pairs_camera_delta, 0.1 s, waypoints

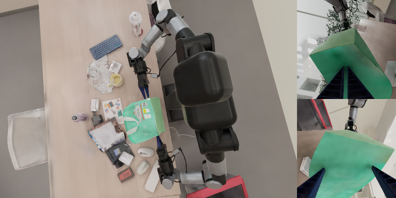R -11 -14 868, 29 96 2, -20 8 -98, 100. L 60 235 850, -23 -97 5, 22 -1 98, 9. Camera 1094, 0 -10 -100

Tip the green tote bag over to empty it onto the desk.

R: position x=+4 y=-2 z=+15 rotation rx=-2.6 ry=-9.1 rz=+0.9 grip=-1 | L: position x=-1 y=-12 z=+15 rotation rx=-1.5 ry=-9.3 rz=+1.4
